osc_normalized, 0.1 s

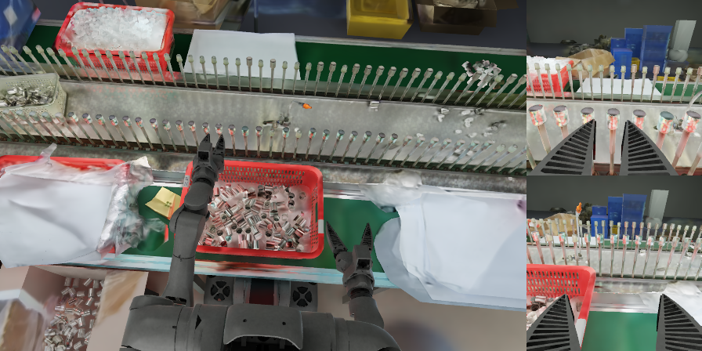R 347 -256 286, 92 2 -40, 3 -100 3, 119. L 636 213 293, 93 2 -38, 2 -100 0, 38. Camera -7 11 1338, 44 1 -90, 7 -100 2

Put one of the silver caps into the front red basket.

[0.000, 0.000, 0.000, 0.000, 0.000, 0.000, -0.98, 0.036, -0.004, -0.030, 0.000, 0.000, 0.000, 0.36]
